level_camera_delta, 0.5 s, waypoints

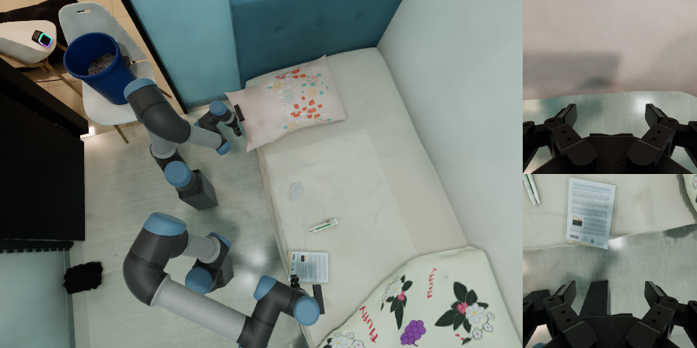R 132 1098 -178, 0 100 0, 9 0 -100, 85. L -135 1372 676, 27 96 10, 37 0 -93, 85. Camera 1401, 0 96 27, 100 0 0

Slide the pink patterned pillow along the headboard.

R500500500 L532499521500501500500
